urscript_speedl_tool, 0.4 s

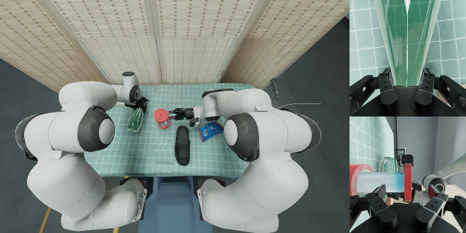R -40 720 307, -100 0 -8, 0 -100 0, 85. L -277 842 398, -4 97 -24, -99 0 17, 54. Camera 876, -1 92 38, 100 1 0

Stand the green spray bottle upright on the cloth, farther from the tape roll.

speedl(in_tool([-0.001, 0.000, 0.000, 0.00, 0.00, 0.00]), a=5) # right
rq_move(0) # right
speedl(in_tool([0.019, 0.001, -0.065, 0.00, 0.00, -0.01]), a=5) # left
rq_move(213) # left
